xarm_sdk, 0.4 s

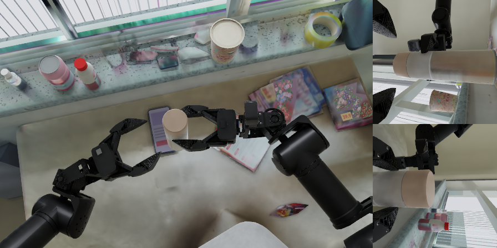R 430 -13 219, 24 96 -13, 97 -24 0, 63. L 413 40 258, 20 -95 23, 98 21 -1, 87. Camera 190 12 1021, 29 -7 -95, -23 -97 0
right.set_servo_cartesian([430.1, -13.3, 219.4, -178.7, -82.7, 74.7])
right.set_gripper_position(581)
left.set_servo_cartesian([412.9, 39.5, 257.8, -3.5, 76.8, -81.5])
left.set_gripper_position(796)

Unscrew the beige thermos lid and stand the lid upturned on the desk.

right.set_servo_cartesian([429.7, -9.6, 220.9, -181.7, -83.2, 78.0])
right.set_gripper_position(456)
left.set_servo_cartesian([413.2, 39.0, 258.6, -2.6, 76.8, -80.7])
left.set_gripper_position(794)
